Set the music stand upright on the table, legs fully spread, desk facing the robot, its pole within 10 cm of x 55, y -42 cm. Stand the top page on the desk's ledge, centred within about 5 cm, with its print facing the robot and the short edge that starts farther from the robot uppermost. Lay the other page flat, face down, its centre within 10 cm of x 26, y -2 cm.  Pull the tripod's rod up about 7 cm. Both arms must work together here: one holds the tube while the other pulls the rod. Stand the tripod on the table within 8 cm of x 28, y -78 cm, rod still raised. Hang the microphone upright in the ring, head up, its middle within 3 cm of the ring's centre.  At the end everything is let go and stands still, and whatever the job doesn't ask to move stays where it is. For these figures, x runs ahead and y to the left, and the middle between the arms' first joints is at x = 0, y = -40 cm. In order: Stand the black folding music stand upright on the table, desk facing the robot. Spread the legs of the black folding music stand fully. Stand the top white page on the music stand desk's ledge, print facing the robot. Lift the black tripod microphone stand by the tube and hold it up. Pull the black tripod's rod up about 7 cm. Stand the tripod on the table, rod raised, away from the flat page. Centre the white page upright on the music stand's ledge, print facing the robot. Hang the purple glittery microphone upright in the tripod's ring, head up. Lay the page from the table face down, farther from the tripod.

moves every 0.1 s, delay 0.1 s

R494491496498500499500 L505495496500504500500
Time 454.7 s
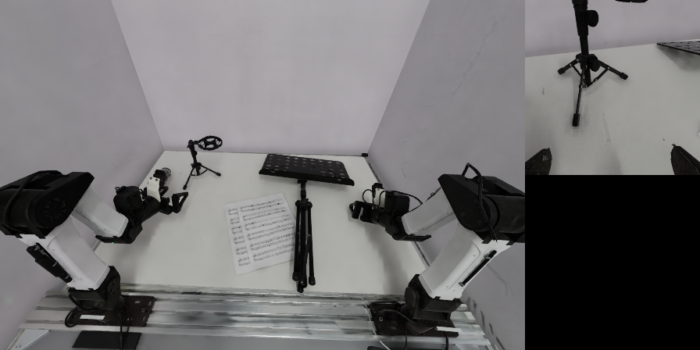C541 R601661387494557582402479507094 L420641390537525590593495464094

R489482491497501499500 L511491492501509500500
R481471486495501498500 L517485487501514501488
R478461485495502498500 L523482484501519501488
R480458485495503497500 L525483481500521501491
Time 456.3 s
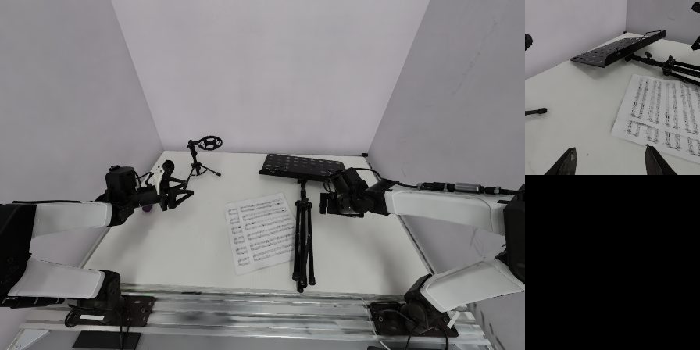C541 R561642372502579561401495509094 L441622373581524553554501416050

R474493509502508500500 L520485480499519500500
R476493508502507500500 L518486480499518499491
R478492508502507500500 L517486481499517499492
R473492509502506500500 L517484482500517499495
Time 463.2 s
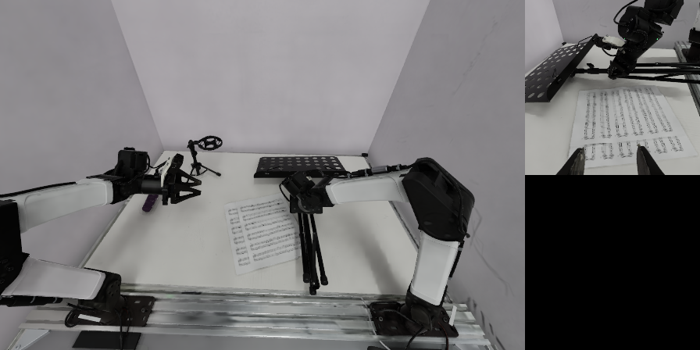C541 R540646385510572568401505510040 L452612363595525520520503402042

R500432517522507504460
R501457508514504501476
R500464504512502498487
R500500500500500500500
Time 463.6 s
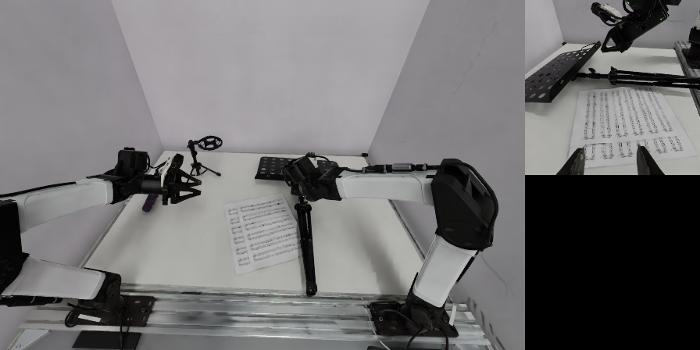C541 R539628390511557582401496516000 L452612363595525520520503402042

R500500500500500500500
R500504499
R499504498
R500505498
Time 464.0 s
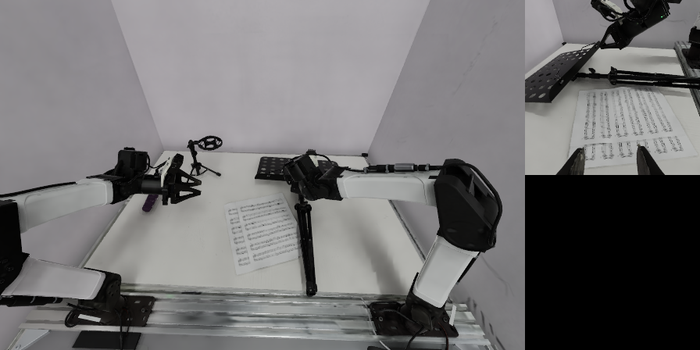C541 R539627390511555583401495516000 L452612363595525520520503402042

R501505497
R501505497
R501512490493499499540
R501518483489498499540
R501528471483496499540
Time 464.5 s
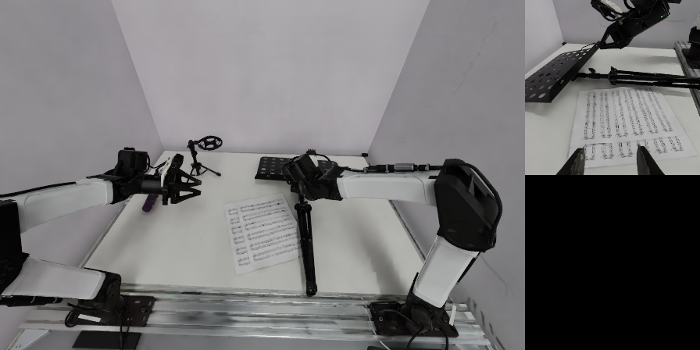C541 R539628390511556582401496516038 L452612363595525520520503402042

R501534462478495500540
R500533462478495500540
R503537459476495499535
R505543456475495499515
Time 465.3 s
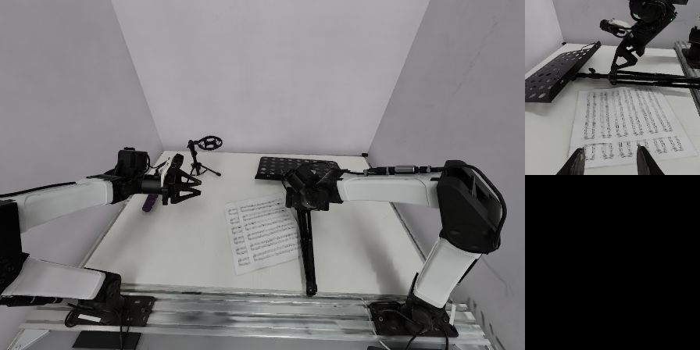C541 R538641377504577563400497509093 L452612363595525520520503402042

R506549495489499498500
R506547501491500497500
R507545504493500497500
R507540502493499497500
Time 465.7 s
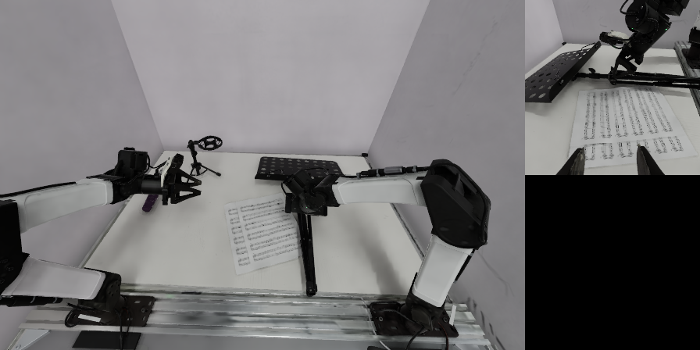C541 R538649378504580560401497510093 L452612363595525520520503402042

R507536501494498497500
R507532499494498497500
R507531498494498497500
R507531496494498496500
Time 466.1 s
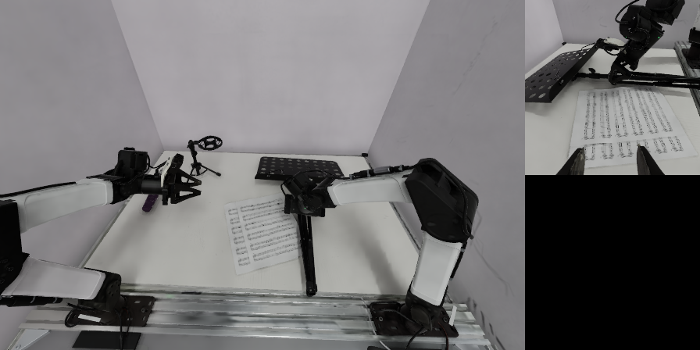C541 R538653381503580560401496510093 L452612363595525520520503402042

R508531495494499496500
R508531496493499496500
R509532496493499496500
R510529495493499496500
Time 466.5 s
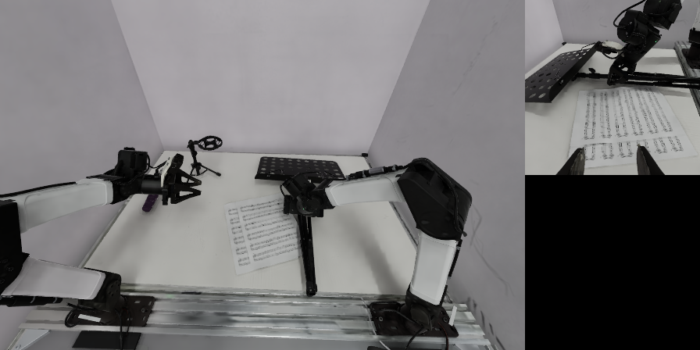C541 R538656383503580560401496510093 L452612363595525520520503402042

R509525494494499496500
R508522492494498496500
R508522491494498496460
R509523490493498496460
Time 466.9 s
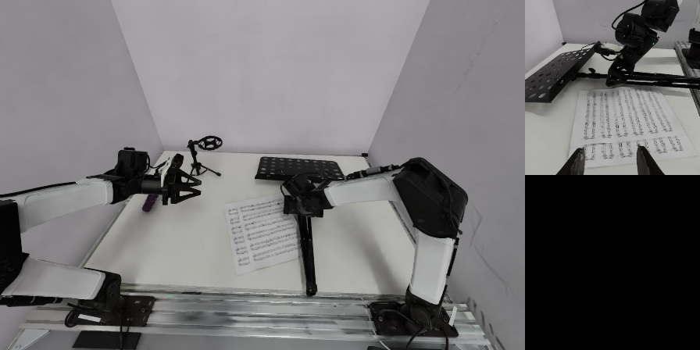C541 R538656383503580560401497510080 L452612363595525520520503402042

R508523490493498496460
R505521490494498497460
R505521490494498497460
R505521490494498497460
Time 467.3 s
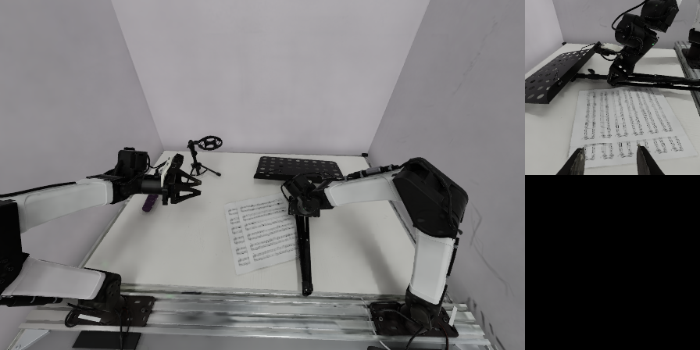C541 R539657383504580560401497510064 L452612363595525520520503402042

R505520490494498497490
R505521490494498497490
R505521490494498497490
R505521490494498497490
R505521490494498497490
R505521490494498497490
R506521490494498497490
R505521490494498497490
R505521490494498497490
R505521490493498497490
R505520490493498497490
R505520490493498497490
R506520490494498497490
R500500500500500500490
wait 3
R500501500500500500521
R500501500500500500521
R500501500500500500520
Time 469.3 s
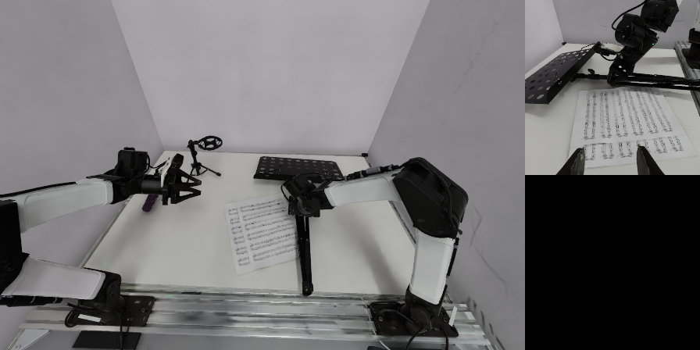C541 R538657383503580560401497510083 L452612363595525520520503402042

hold
R501502499
R501502499
R501502499
R501505498498500499500
R501508498
R500510497497500498500
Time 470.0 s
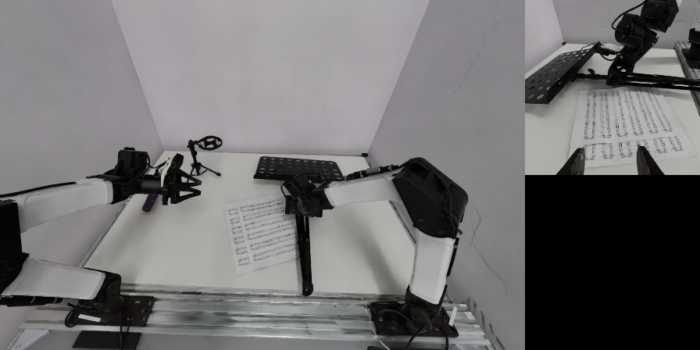C541 R538657383503580560401497510084 L452612363595525520520503402042

R500511497497500498500
R500511497497500498500
R499509498497500498500
R499505499
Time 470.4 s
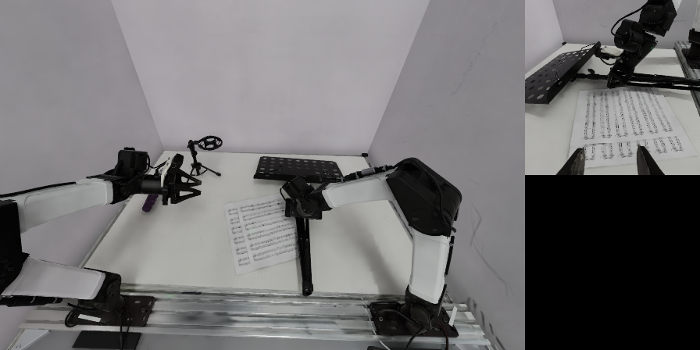C541 R539661383505581558400500510084 L452612363595525520520503402042

R498501499
R498498500
R498498500
R498498500
R498498500
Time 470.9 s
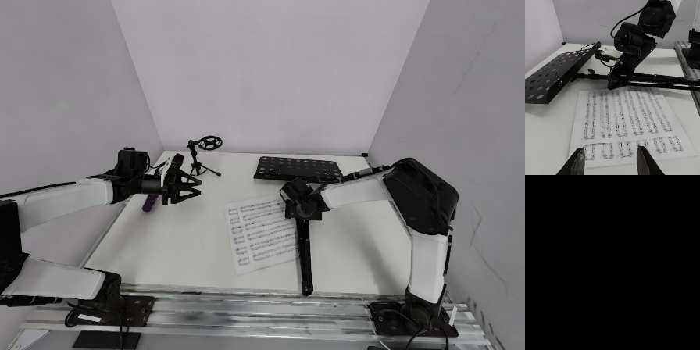C541 R539662382506582557400500510084 L452612363595525520520503402042

R498498500
R498498501
R499498501
hold
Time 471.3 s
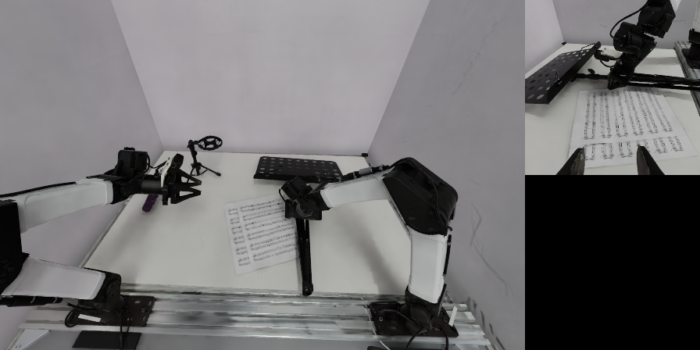C541 R539661383506582557400501510084 L452612363595525520520503402042

hold
hold
R500498501500501501491
R500497501500501501491
R500496501500501501487
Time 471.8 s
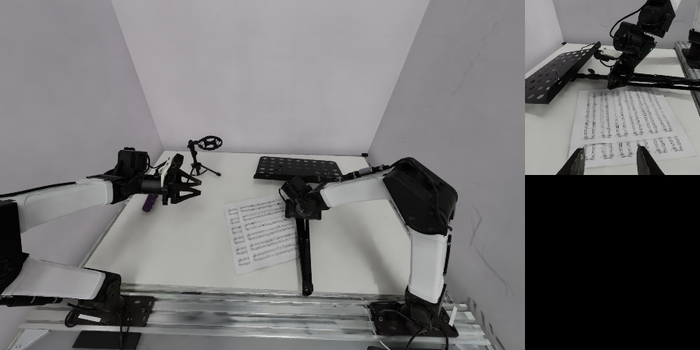C541 R538661383506582557400501510074 L452612363595525520520503402042

R499496501500500501493
R500496501500500501488
R499497501501500501492
R500497501501500500495
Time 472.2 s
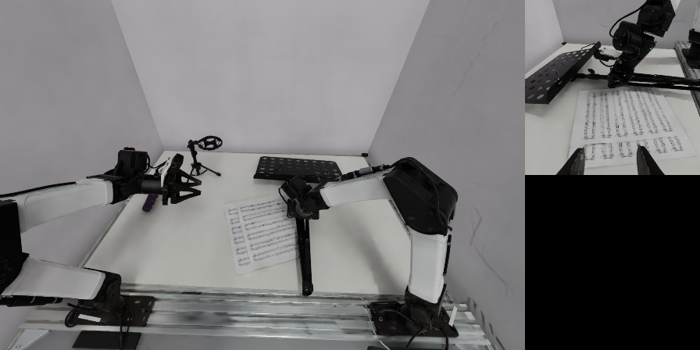C541 R538661383506583556400501509064 L452612363595525520520503402042

R499497501
R499497501
R500497501
R500497501501501501488
R500497501501501501488
R499497501501500501488
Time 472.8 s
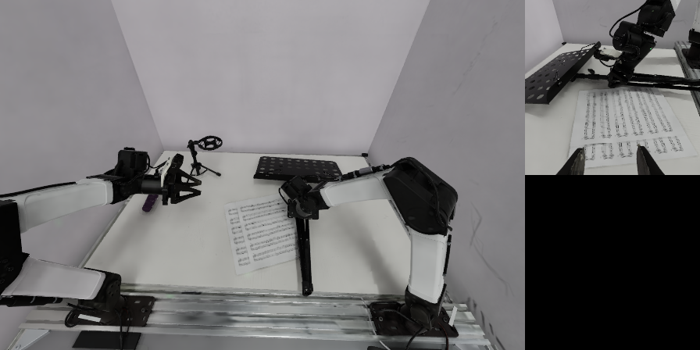C541 R538661383506583556400501509064 L452612363595525520520503402042

R500497501
R500497501
R499497501
R499497501
R499497501
R499497501
R499497501
R499497501
R499497501
R499497501
R500497501
R500497501
R499498500
R500498500
R500498500
R500498501
R500498501
R500498501
R500498501
R499498501
R499498501
R499498501
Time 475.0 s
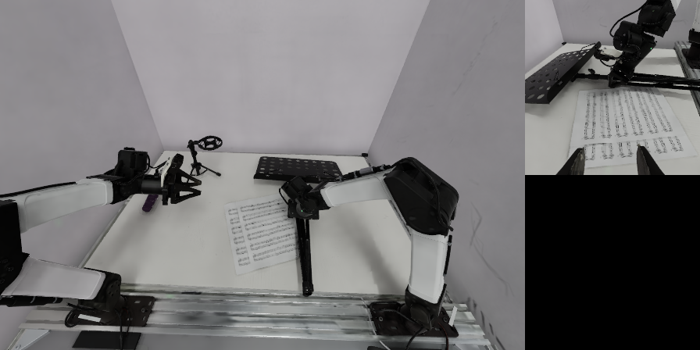C541 R539661382506583556400500509063 L452612363595525520520503402042

R499487502504500500490
R499477502507500500490
R498464502511501499490
R499451505515501499490
R496440510520501499490
R496432515524502499490
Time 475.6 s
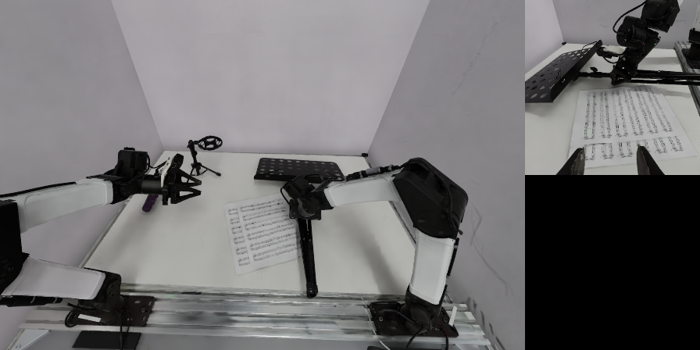C541 R539656379504583556400500507063 L452612363595525520520503402042

R497426522528504498490
R500422528531505497490
R501419530533506497490
R501430529529506498490
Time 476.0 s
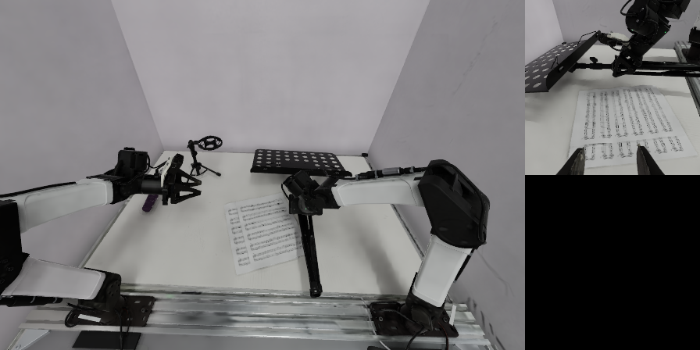C541 R538644379503575566400500504063 L452612363595525520520503402042

R498426530531506499490
R496421531532506500490
R494427530530506501490
R494433529527507503490
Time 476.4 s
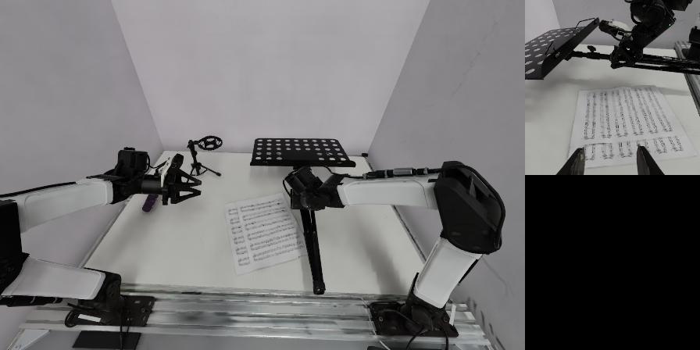C541 R538638380504569572400504502063 L452612363595525520520503402042

R493424530530508504490
R494429529528508505490
R493431528527508506490
R492433527526508507490
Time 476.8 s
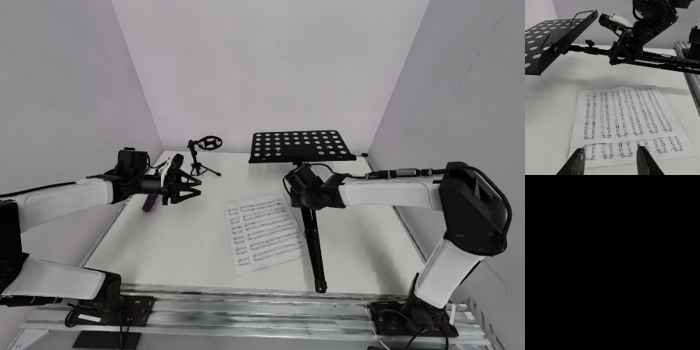C541 R538635381505566575400507501063 L452612363595525520520503402042

R493435526525508508490
R491423530529508508490
R491424529528508508490
R492427528527508508490
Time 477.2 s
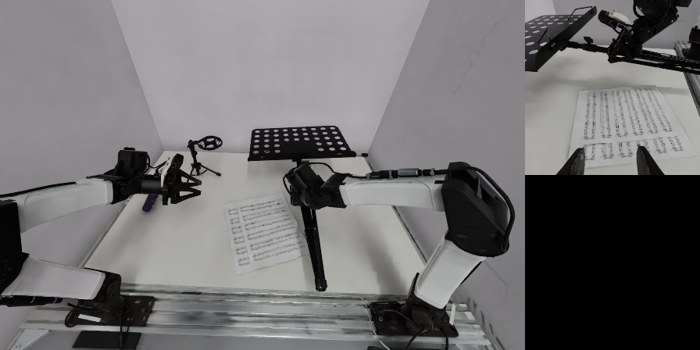C541 R537630383504561579400507500063 L452612363595525520520503402042

R493421529529508509490
R496431525526509507490
R495424527528508507490
R495430525526508507490
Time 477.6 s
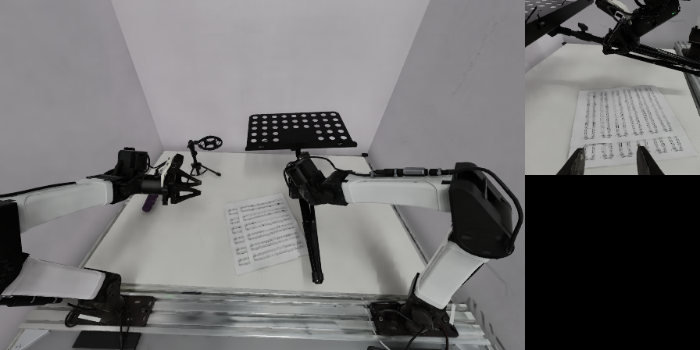C541 R536625386504554584400507500063 L452612363595525520520503402042

R495434522524508508490
R494426526527508509490
R495431524525508510490
R492422529528507510490
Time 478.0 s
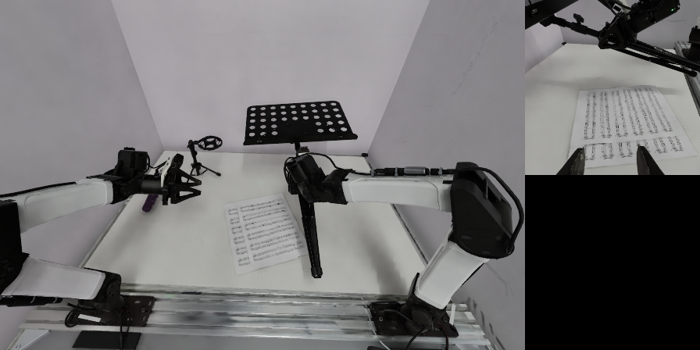C541 R534619389504547588400509499063 L452612363595525520520503402042

R494427526526508511490
R493420530529508511490
R495429526526508511490
R494425530528508511490
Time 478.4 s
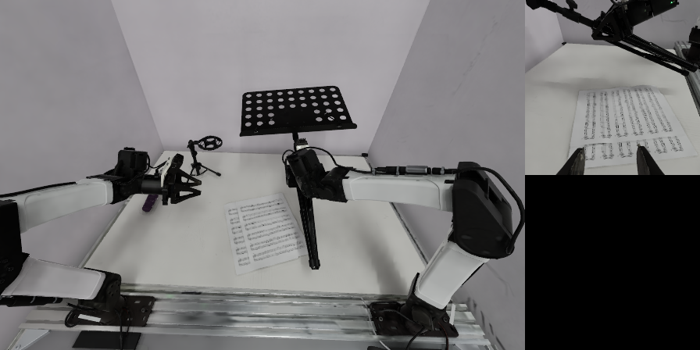C541 R532611392502538592400509498063 L452612363595525520520503402042

R492421533529507511490
R493430530526507511490
R492427533528507511490
R492428536529506511490
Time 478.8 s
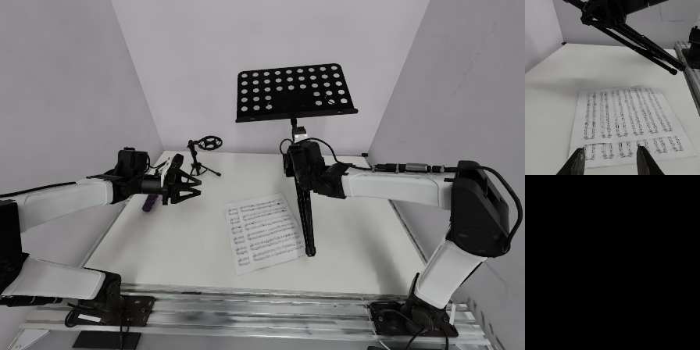C541 R529600397502524597400509499063 L452612363595525520520503402042

R490426540531505511490
R491435533527504511490
R492435528527503512490
R490434530529501513490 L507501508501498497500
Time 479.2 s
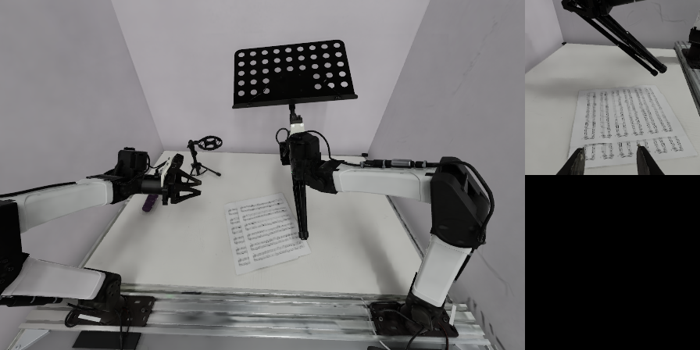C541 R527594405503512599401512502063 L452612363595525520520503402042

R486430537533500513490 L515501516501497494500
R487434535532499514490 L516502518502496494500
R488437533533498513490 L522502527503495491500
R488439528533496512490 L524498534505492489500
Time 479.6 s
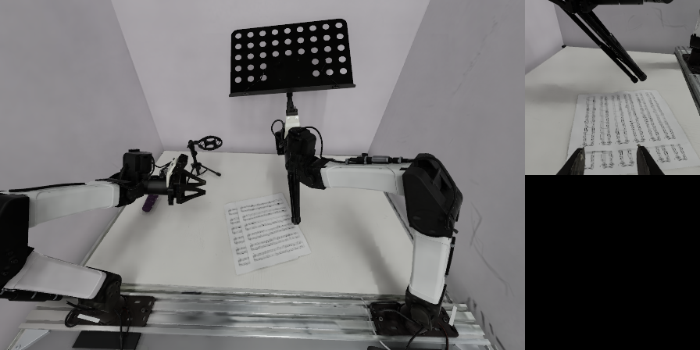C541 R525588415506497600401511506063 L457613366596521521521500402042

R486437528534495512490 L528496538506491487500
R485439526535493512490 L530494540507490485500
R485442524535492511490 L530489542509489484500
R486444520535491510490 L528485541510488483500
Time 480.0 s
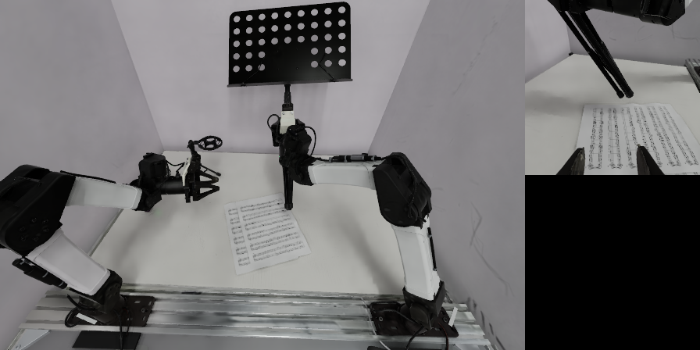C541 R521584426507479597401508509063 L467619376596511526527496404042

R488452515535491508490 L528481543510488482500
R489459509535490507490 L529474545512488481500
R490465505534490506490 L528472545513488481500
R491469501532490505490 L528475543512488481500
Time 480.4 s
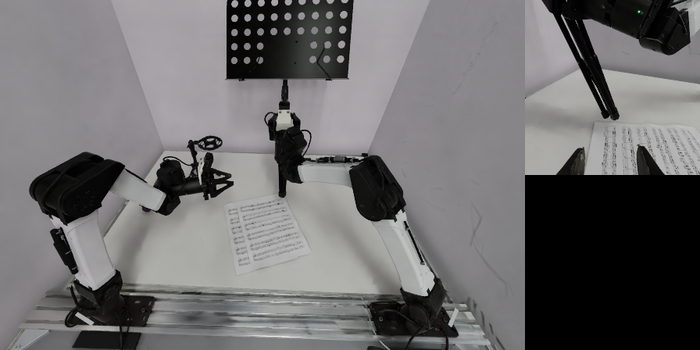C541 R519584434507464593401504509063 L477620386595497533532496405042

R491471498531490504490 L527478542511487481500
R493470494529491503490 L526479540510487481500
R494471490527491503490 L526481540508487482500
R495472487524491503490 L525482540506487482500
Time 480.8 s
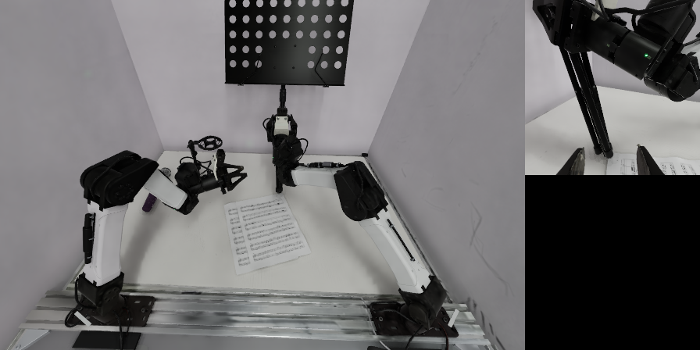C541 R518588437506456589400503509063 L486620396591485538538496408042

R495473485522491503490 L524483540505488483500
R495475485520491503490 L522485538504488483500
R495479487519492502490 L519488534504489485500
R495483488517492501490 L515489530503489486500
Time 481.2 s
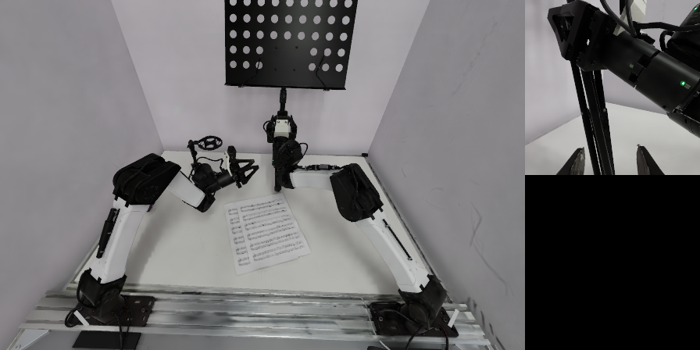C541 R519587436507451587400500508063 L497620407585473545545493411042

R494485489516492500490 L511489525503491488500
R493488491514492499490 L508489522503491489500
R492491492514492499490 L505489518503493490500
R492493492513492498490 L504490515503493491500
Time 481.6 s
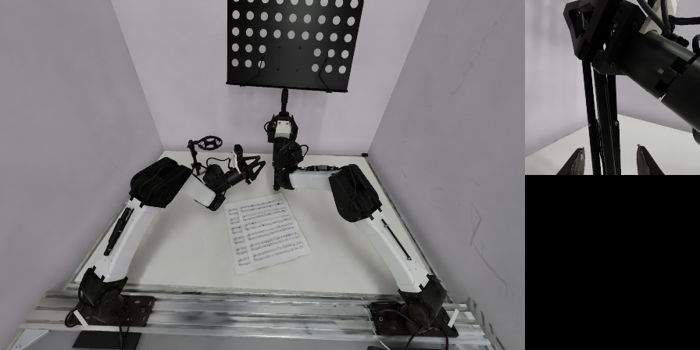C541 R519587435508449585400498508063 L500619412581468549549491413042

R491494493512492498490 L503491512503494492500
R490497494512492497490 L503491511503495492500
R490499495511492497490 L503491510504495492500
R490500495511492497490 L503491510504495492500
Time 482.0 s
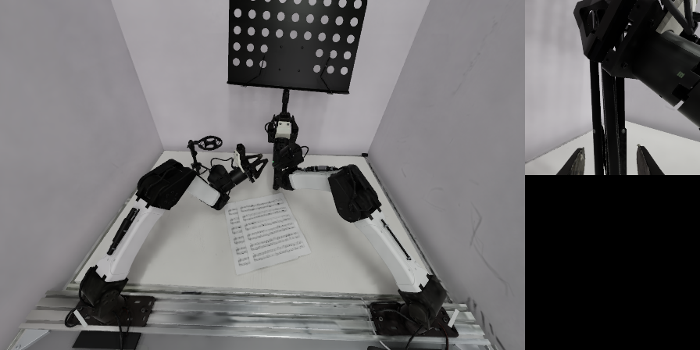C541 R520586434509446584400496508063 L503619415578464551551490414042

R489501496510492496490 L502492508503496493500
R488501497509492495490 L500492506503496494500
R488501497509492495490 L498491503503497495500
R488501498508492495490 L497490503503497495500
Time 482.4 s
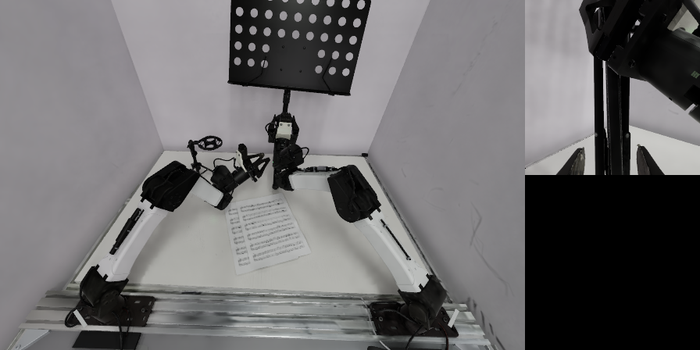C541 R520586434510446583400495508063 L504620416577463551552490415042

R487502498508492495490 L497491502502497495500
R487502498508492495490 L497491502502497495500
R487501498508492495490 L497492502502498496500
R488502499506493494490 L498495501502499497500
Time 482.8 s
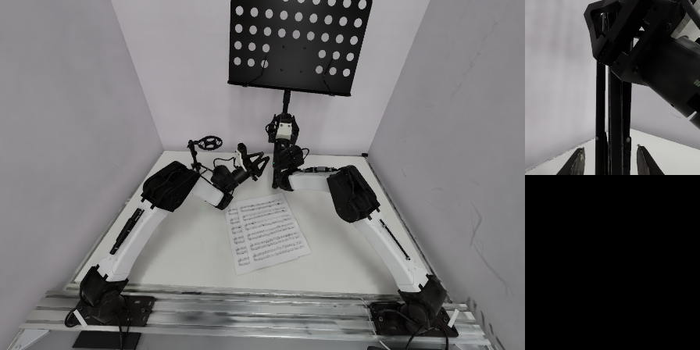C541 R520586433508441580400494505063 L503618417575459552553489416042

R488503500503494494490 L499497500
R489504502501496494490
R491505503499497495490
R494505503498499497490
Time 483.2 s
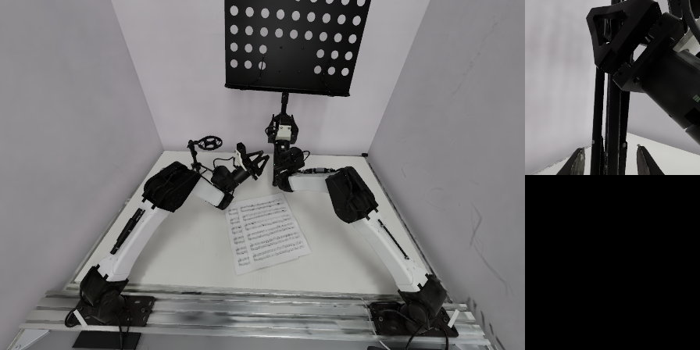C541 R518585433502437578400497500063 L503617417574458552553489416042

R497506504497500498490
R500506504497502499490
R501506504496502499490
R501506504497502499490
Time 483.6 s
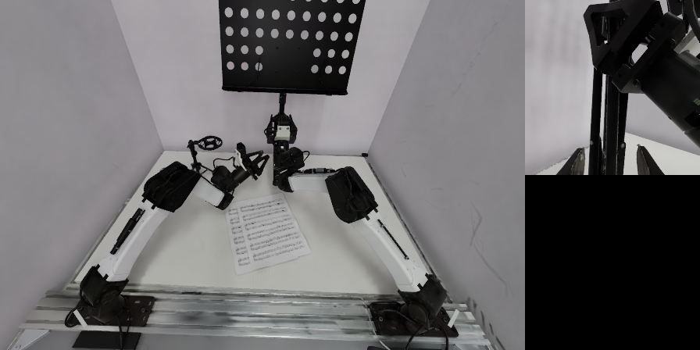C541 R517585432500437578400498499063 L503617417574458552553489416042

R501506504497502499490
R501506504497502499490
R501505504497502499490
R501505504497502499490
R501505504497502500490
R501505503497502500490
R501505503497502500490
R500505502
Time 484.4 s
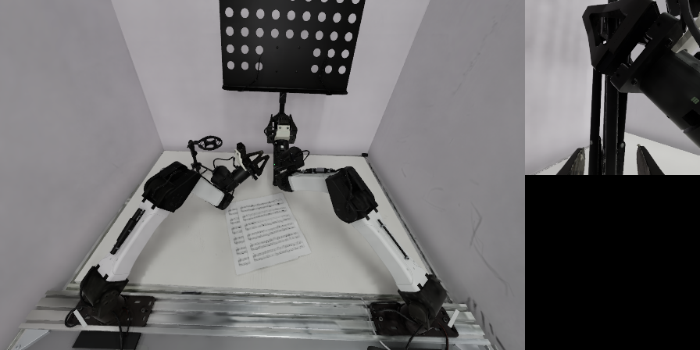C541 R518585433502438578400498500063 L503617417574458552553489416042

R499505501
R498505501
R497505501
R497505501
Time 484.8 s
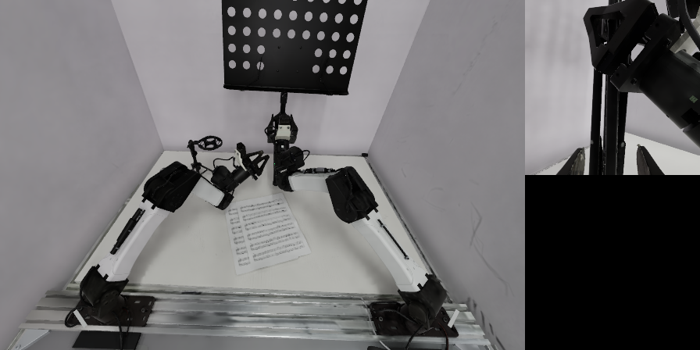C541 R518585433503438579400497501063 L503617417574458552553489416042

R497505501
R497504501
R497504501
R497504501
R498504501
R498506501 L507500505503500500493
R499508502 L514500510506500500493
R499508502 L522499516507500500494
R499508502 L525503516506500501500
R499508501 L520506512503500502500
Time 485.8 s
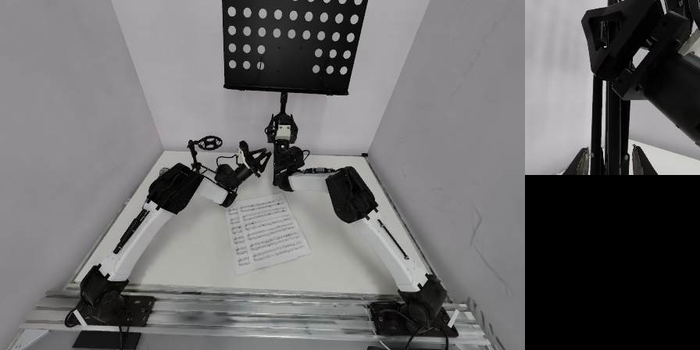C541 R518585433503438579400497501063 L507616421573453550553492415035

R499508501 L516506509501500503500
R499508502 L513505509
R499508502 L512503510
R499508501 L512503509
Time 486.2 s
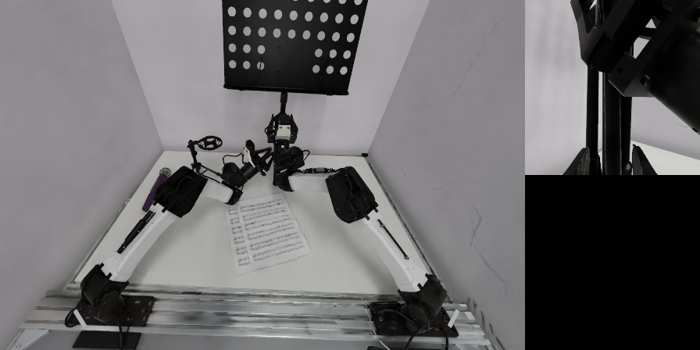C541 R518585433503438579400497501063 L512616423574454549552493415035

R498508501 L510506506
R498508501 L507506504501499502492
R499507502 L504505502501499501492
R499507502 L502503502502499501494
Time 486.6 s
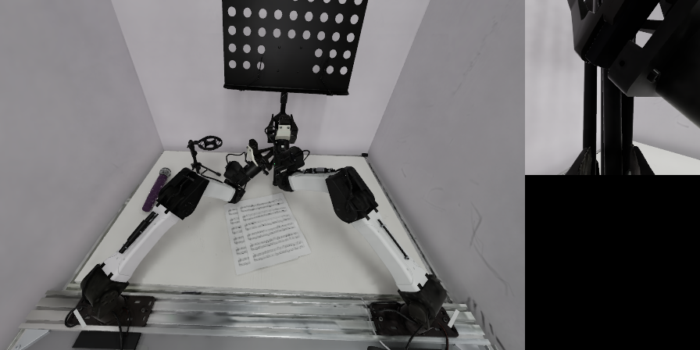C541 R518585433503438579400497501063 L514617424575455549552493415028

R499507502 L501501501
R499507501
R499507501
R499507502 L500501501501499500490
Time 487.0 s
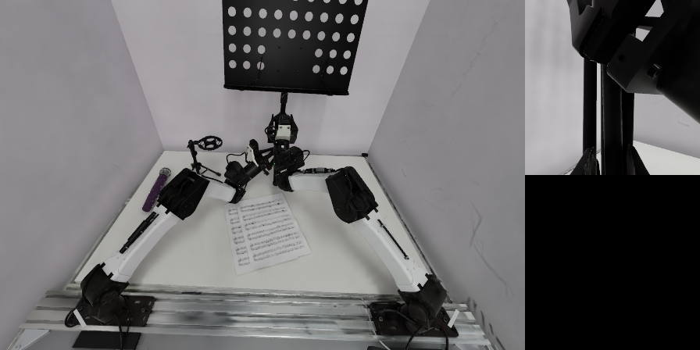C541 R518585433503438578400497501063 L514617424575455549552495415027

R499506502 L500501501500499500490
R498506502 L500501500500500500494
R498506502
R498505502
